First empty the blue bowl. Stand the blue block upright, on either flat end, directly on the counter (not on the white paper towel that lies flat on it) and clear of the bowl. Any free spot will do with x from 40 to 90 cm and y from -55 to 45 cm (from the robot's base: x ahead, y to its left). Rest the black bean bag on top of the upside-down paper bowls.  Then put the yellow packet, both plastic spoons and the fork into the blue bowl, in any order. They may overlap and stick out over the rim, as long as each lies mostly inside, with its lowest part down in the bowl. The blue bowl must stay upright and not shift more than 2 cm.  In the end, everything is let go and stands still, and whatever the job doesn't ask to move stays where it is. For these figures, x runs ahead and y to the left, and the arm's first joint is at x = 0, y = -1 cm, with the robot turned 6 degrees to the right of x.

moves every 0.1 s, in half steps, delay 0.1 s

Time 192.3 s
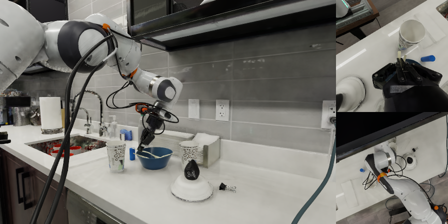C505 R465559450453587486468498595009e439469360

R509538524
R509532524
R512528523
R512524523
R512522523
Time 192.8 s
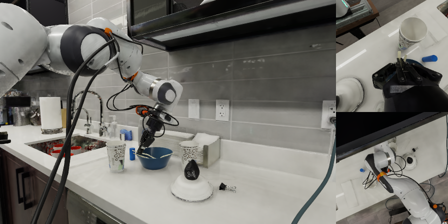C505 R465561450453587485468499595009e439471361

R510520522
R511522520
R511520518
R509516512
R508510507
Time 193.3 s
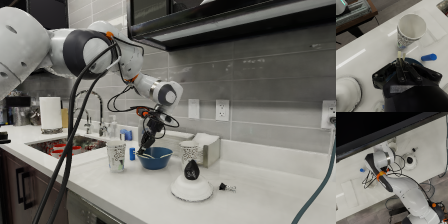C505 R465563453453587486469498595009e440473362

R506502501
R505498498
R502496497
R500496496
R498498495
